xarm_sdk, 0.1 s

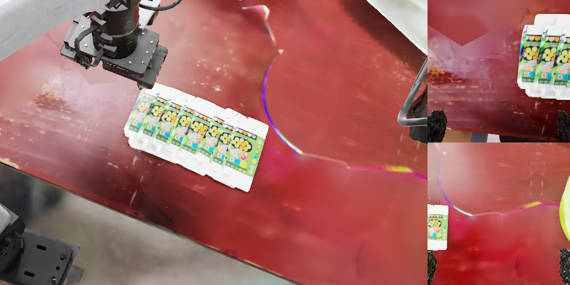R 274 -266 311, 47 0 -88, 2 -100 1, 94. L 285 150 131, 2 6 -100, 0 -100 -6, 84. Camera -1 -2 705, 37 -3 -93, 30 -94 15
right.set_servo_cartesian([273.6, -266.4, 311.1, 179.4, -27.8, 1.3])
right.set_gripper_position(850)
left.set_servo_cartesian([285.0, 149.6, 131.3, -176.4, -1.2, -0.2])
left.set_gripper_position(762)

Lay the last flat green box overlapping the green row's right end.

right.set_servo_cartesian([273.5, -266.4, 311.2, 179.4, -27.8, 1.3])
left.set_servo_cartesian([281.3, 197.4, 132.3, -175.9, -0.1, -2.2])
left.set_gripper_position(770)
